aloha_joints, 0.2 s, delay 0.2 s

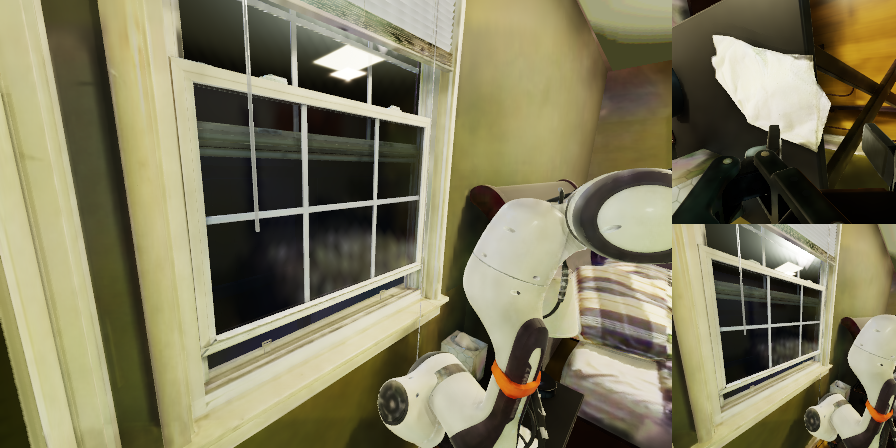R joints 5 34 7 -129 -58 124 73, 420 -43 65, -14 -69 -71, 14 69 -71, 58. Camera 228 538 711, 74 -64 -20, -65 -76 1
[0.091, 0.590, 0.118, -2.259, -1.015, 2.165, 1.280, 0.70]

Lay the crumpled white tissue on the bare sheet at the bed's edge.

[0.164, 0.705, 0.105, -2.164, -1.018, 2.043, 1.326, 0.70]
